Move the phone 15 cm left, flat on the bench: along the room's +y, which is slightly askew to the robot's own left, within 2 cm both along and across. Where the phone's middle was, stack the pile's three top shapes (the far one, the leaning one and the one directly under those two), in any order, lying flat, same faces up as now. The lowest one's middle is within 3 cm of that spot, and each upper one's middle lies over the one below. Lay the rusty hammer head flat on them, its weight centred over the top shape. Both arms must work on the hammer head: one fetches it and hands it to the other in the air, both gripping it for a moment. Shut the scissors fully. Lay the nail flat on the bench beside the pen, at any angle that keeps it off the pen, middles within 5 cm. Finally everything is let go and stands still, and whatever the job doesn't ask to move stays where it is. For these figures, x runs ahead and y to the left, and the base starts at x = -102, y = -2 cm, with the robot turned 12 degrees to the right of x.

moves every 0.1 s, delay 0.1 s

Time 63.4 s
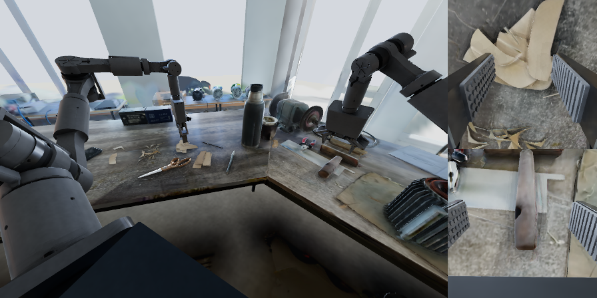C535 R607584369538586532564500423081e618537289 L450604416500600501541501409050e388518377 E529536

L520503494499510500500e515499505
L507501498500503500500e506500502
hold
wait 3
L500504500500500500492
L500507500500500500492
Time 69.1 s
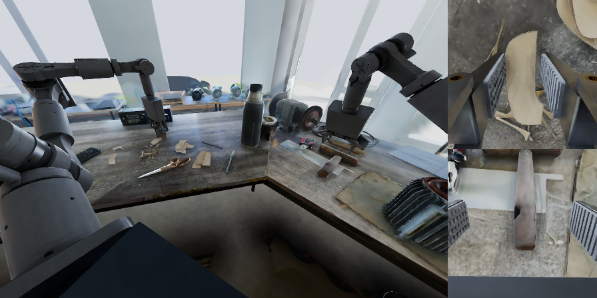C535 R607584369538586533564500424081e618537289 L416603417499600503584502447031e365522364 E529536

L417506475499459499500e451516451
L425508471500461498500e456519450
L434509468500464498500e463519451
L445509467499468499500e472518456
L456509470499474499500e479515463
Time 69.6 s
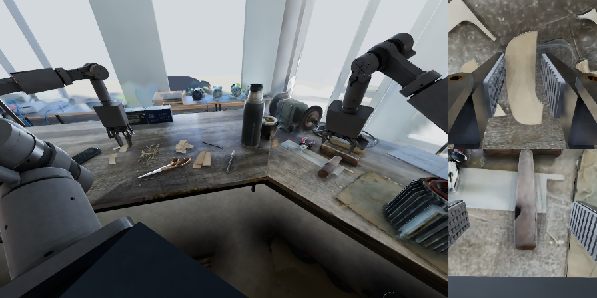C535 R607584369538586533565500424081e618537289 L377606403500600501599500515031e343531341 E529536

L469508477499481499500e486512472
L482505486499489500500e492507484
L494502495500496500500e497503494
hold
hold
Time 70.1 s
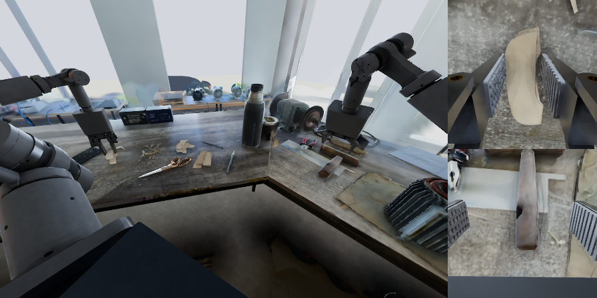C535 R607584369538586533564500424081e618537289 L365609395500600499592500538031e337535330 E529536

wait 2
L500502501
L500504501
L500505500
L500505499
L500505499
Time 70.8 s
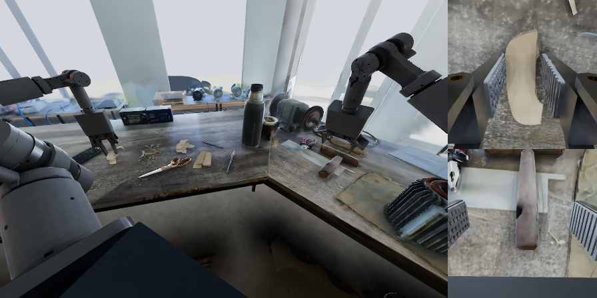C535 R607584369538586533564500424081e618537289 L366610395500600500592500538031e337535330 E529536

L500504500
L500504500
L500505500
L500505500
L500504500
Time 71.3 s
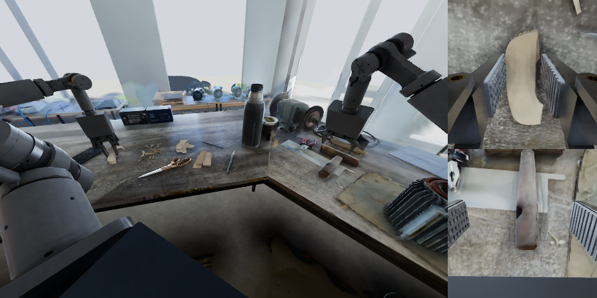C535 R607584369538586533564500424081e618537289 L366613395500600500592500538031e337535329 E529536

L500504499
L500505499
L500504500
hold
hold
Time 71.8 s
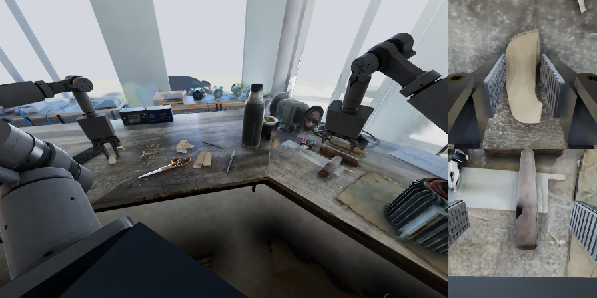C535 R607584369538586533564500424081e618537289 L366614395500600500592500538031e337535329 E529536

hold
hold
L500500500500500500521
L500499500500500500521
L500499500500500500517
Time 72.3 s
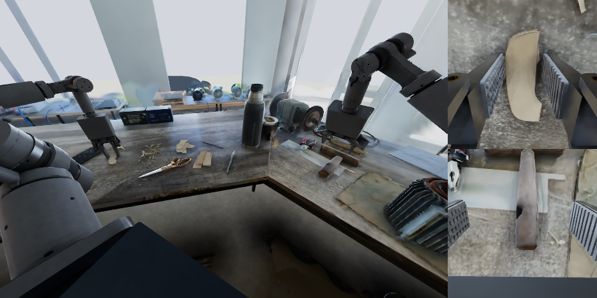C535 R607584369538586533564500424081e618537289 L366615395500600500592500538040e337535329 E529536

L500498500
L500492500
L500487500
L501491501
L501491501
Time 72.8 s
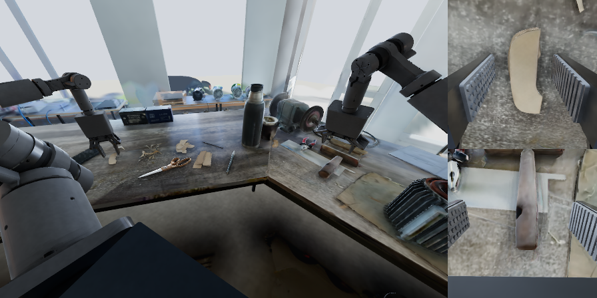C535 R607584369538586533564500424081e618537289 L365612395500600500592500539050e337535329 E529536

L500487500
L500491501
L501491501
L501487501
L501491501
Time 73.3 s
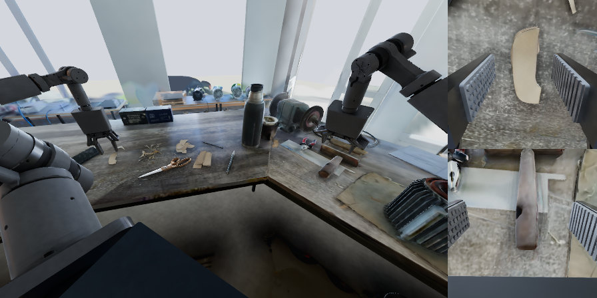C535 R607584369538586533564500424081e618537289 L365607395500600500592500539050e337535330 E529536

L501497501
hold
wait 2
L505499504500501500500e502498504
L519497514500505499500e508494516
L539496525501510499500e516488531
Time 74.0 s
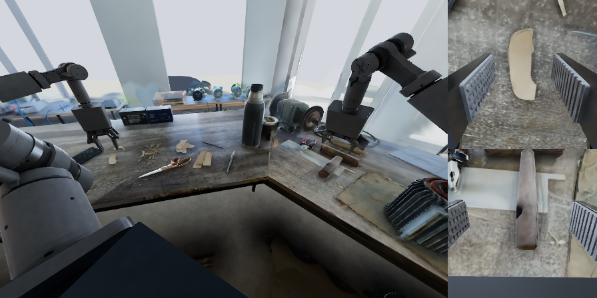C535 R607584369538586533565500424081e618537289 L367605396500600500593500537050e339534333 E529536

L557495534501514498500e525483543
L572496536500518498500e535480551
L583497534501519498500e544479555
L590499529500519498500e550480553
L591502521500519498500e554483549
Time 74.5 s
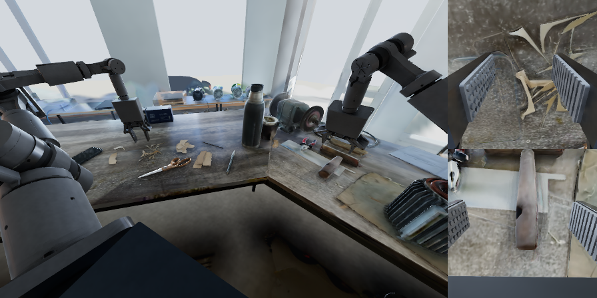C535 R607584369538586533564500424081e618537289 L402603413505600501599495510050e354525355 E529536

L586505512500518499500e554486541
L575504506500515499500e549488532
L558504502499511499500e540492523
L534503500499507499500e524496513
L513501500e509498505
